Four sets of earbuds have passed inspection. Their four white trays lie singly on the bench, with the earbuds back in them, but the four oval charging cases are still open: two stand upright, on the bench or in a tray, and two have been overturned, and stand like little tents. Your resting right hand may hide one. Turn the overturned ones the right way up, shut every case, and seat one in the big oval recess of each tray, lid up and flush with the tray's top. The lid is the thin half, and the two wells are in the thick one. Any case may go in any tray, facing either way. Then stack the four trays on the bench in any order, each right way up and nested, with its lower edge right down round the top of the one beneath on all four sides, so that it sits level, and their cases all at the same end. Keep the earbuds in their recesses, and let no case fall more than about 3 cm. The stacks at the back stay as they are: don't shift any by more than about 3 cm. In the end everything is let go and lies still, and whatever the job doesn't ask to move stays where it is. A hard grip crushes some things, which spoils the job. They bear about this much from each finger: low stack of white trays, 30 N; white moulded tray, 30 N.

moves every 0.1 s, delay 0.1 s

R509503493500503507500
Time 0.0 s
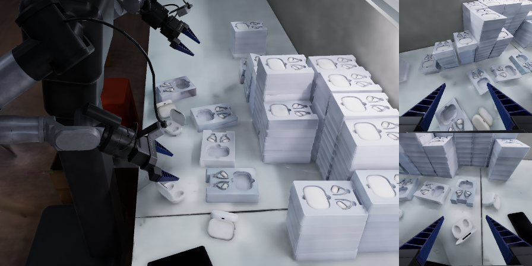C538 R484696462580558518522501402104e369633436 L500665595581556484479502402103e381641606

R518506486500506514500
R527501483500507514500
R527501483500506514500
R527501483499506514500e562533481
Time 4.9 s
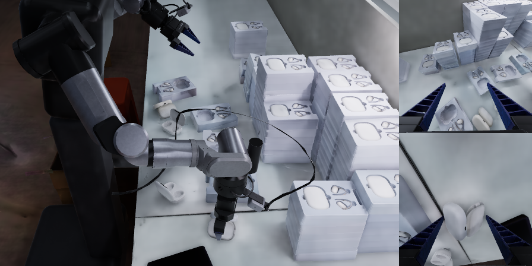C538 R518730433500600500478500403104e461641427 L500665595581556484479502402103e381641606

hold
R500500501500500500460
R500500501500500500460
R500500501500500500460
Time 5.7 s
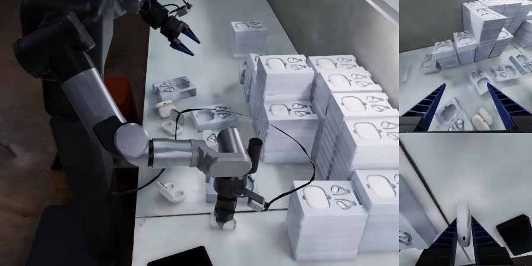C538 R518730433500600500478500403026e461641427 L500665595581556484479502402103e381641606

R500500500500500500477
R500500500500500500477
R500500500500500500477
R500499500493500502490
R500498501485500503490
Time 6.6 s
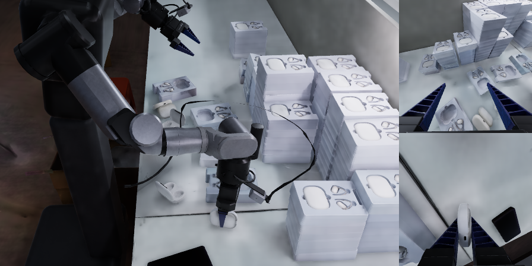C538 R519729433495597475477474406024e467641436 L500665595581556484479502402103e381641606

R499498501490499503490
R499499499497500501490
R499500497
R499501498
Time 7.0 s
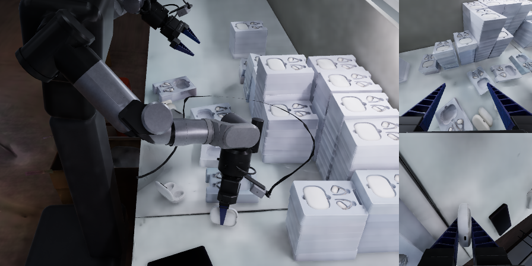C538 R518728434492593464480463409024e471639444 L500665595581556484479502402103e381641606

hold
hold
hold
R501497503507500498540
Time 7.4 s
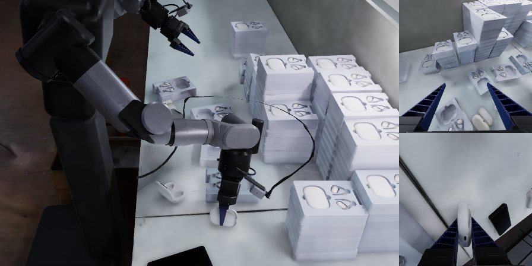C538 R518729433492593464479463410024e470639443 L500665595581556484479502402103e381641606

R502494507514500497540
R502495505515501496540
R501499507514501497536
R501501505511500498521
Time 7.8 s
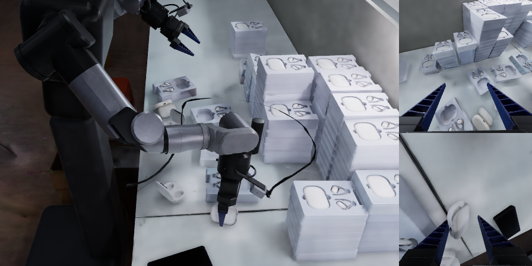C538 R519727436495598481478480404070e467641436 L500665595581556484479502402103e381641606

R501501504510500497510
R501501505510501497500
R500502503510501498500
R501501502507500498500
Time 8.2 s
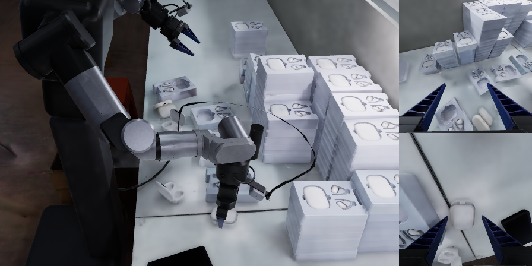C538 R520728439499600496478496403085e463642431 L500665595581556484479502402103e381641606

hold
hold
hold
hold
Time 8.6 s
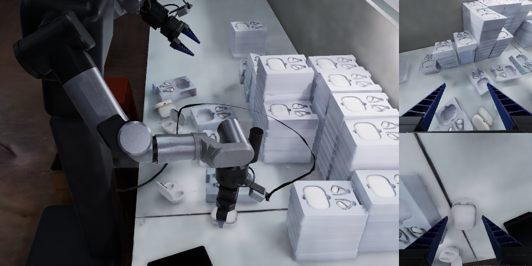C538 R520728439500600500478500402085e462642430 L500665595581556484479502402103e381641606

R500500500500501500460
R500500500500500500460
R500500500500500500460
R500500500500500500460
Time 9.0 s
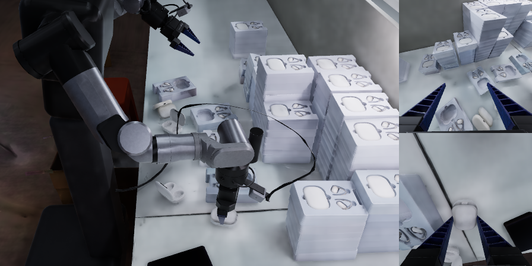C538 R520728439500600500478500403056e462642430 L500665595581556484479502402103e381641606

R500500500500500500460
R500500500500500500460
R500494500
R500488500
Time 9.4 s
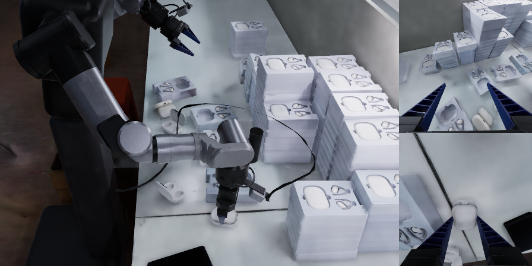C538 R520727439500600500478500403056e462642430 L500665595581556484479502402103e381641606

R501478510
R502472521
R504468527501499500490
R505467528502498500490
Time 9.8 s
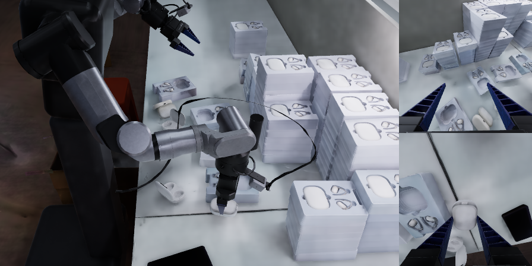C538 R520718444499600500477499403056e462641429 L500665595581556484479502402103e381641606

R504480518
R503494507e503495497
Re501496495
hold
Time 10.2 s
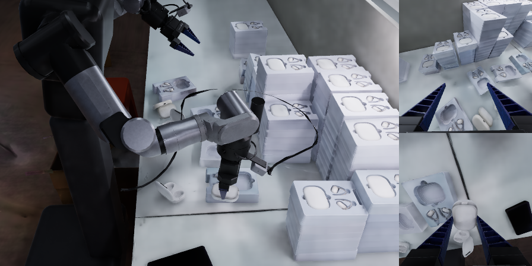C538 R521712450500600502478501402056e464640429 L500665595581556484479502402103e381641606

hold
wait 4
R500501510e502500504
R503504535501498499490e508500515
R504507568501496498490e515500530
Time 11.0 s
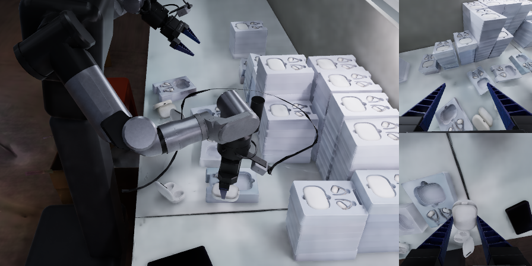C538 R521712453500600501478501402056e466639431 L500665595581556484479502402103e381641606

R502508590501494498490e521497542
R498506598500492497490e522493549
R494504593498492495490e519490550
R491502580497492494490e514489546
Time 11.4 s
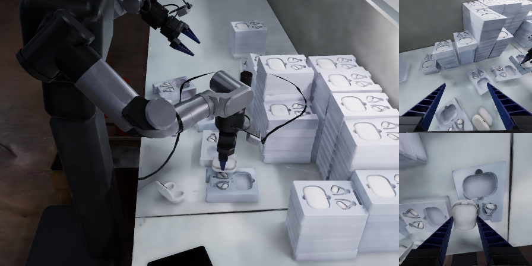C538 R521715488504600502485503401056e473638446 L500665595581556484479502402103e381641606

R491500559497493494490e510490537
R494500534498496496490e505493523
R498500513e502497510
hold
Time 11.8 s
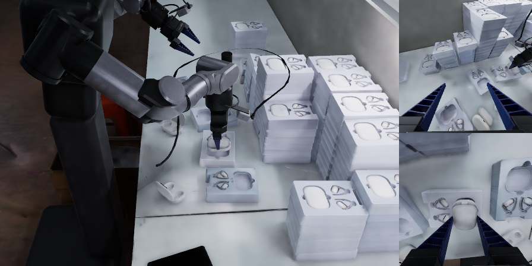C538 R518715510510599500493500400056e476634460 L500665595581556484479502402103e381641606

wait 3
R500502500
R499505499
R498506499
R497507499
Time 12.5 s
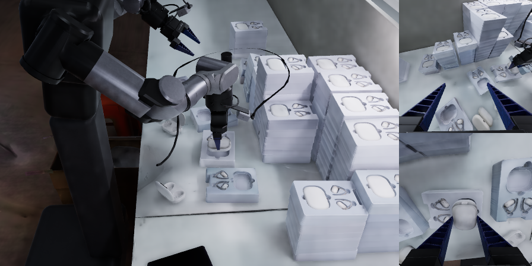C538 R518716510511599500492500400056e476634460 L500665595581556484479502402103e381641606

R498506499
R498505498
R499505499e503496499
R499506499e504495500
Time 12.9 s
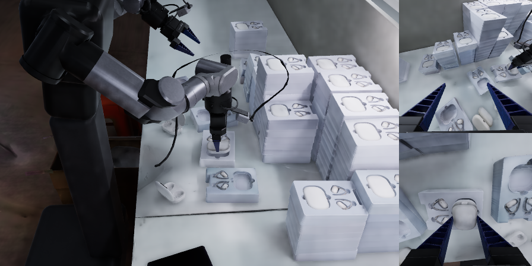C538 R518718510510599500493501400056e476635460 L500665595581556484479502402103e381641606

R502505497
R501505498
R500505499
R497503500
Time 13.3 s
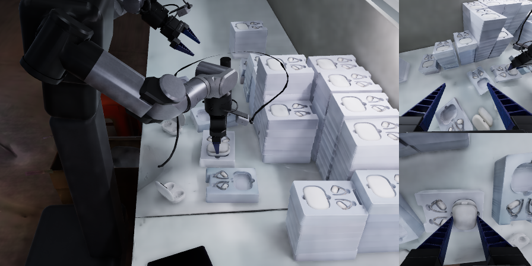C538 R518720509510599500492500400056e477634460 L500665595581556484479502402103e381641606

R495502500
R496504500
R498506498
R498506498e502497499
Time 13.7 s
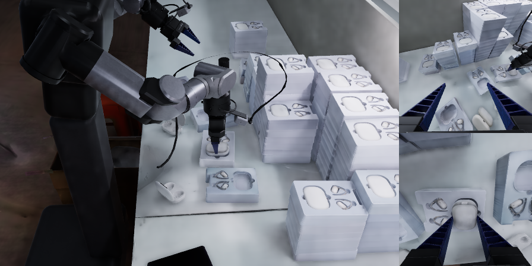C538 R517721510511599500493501400056e476634460 L500665595581556484479502402103e381641606

R498505499e503496500
R502504497
R501505497500501503490
R500506498500501506490
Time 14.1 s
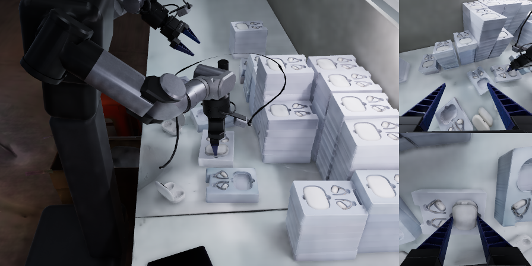C538 R517723510510600500493501400057e477634460 L500665595581556484479502402103e381641606

R500500500500500500490
R500500500500500500490
R498501500
hold
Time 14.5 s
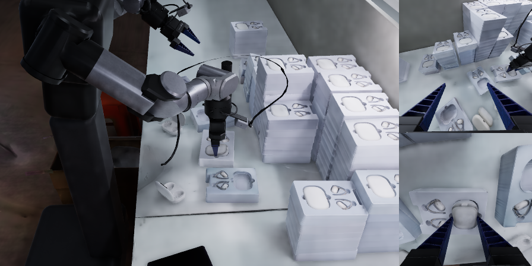C538 R516724510507600500493500400056e477633462 L500665595581556484479502402103e381641606

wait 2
R500499501
R500501500500500502490
R500504499500501505490
R501505498500501506490
